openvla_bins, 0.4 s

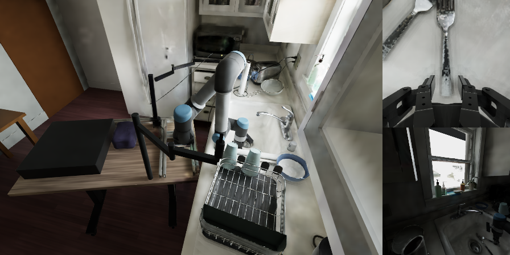R 324 198 1340, -1 81 59, 29 57 -77, 36. Camera 877, 0 -76 -66

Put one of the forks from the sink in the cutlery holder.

128 131 131 128 128 128 108
